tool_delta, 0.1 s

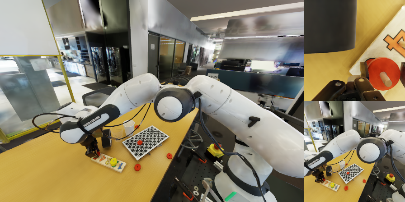R -319 568 433, 21 98 6, 34 -2 -94, 36. Camera 609, 1 43 90, 100 -3 0

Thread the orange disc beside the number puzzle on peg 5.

R495497510502498501464
